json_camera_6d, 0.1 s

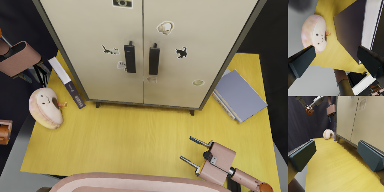R 167 200 862, -86 -43 29, 51 -78 36, 77. L -444 -88 949, 25 41 87, 88 -47 -3, 77. Camera 1103, 0 -44 -90
{"right": {"position": [0.167, 0.200, 0.862], "rotation": [-0.070, -0.453, -0.889, 0.510, -0.782, 0.358], "gripper": 0.077}, "left": {"position": [-0.444, -0.088, 0.949], "rotation": [-0.399, -0.779, 0.483, 0.881, -0.472, -0.034], "gripper": 0.077}}

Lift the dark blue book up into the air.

{"right": {"position": [0.168, 0.200, 0.862], "rotation": [-0.070, -0.453, -0.889, 0.510, -0.782, 0.358], "gripper": 0.078}, "left": {"position": [-0.407, -0.128, 0.949], "rotation": [-0.476, -0.726, 0.497, 0.860, -0.501, 0.092], "gripper": 0.078}}
